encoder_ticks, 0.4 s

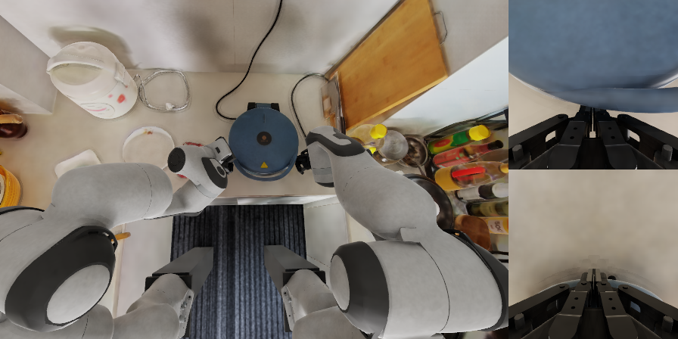R joints 10 20 -13 -136 76 149 5, 513 -245 51, 25 42 -87, -86 51 -1, 1. L joints 18 31 -44 -135 -54 182 53, 512 31 51, 25 -42 -88, -87 -50 -1, 1. Camera 270 -8 921, 22 -7 -97, -2 -100 6
2167,2273,1902,495,2911,3748,2104,1,2251,2400,1552,507,1428,4120,2647,1

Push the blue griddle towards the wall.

2170,2288,1906,523,2902,3737,2124,0,2222,2404,1581,536,1442,4103,2632,0
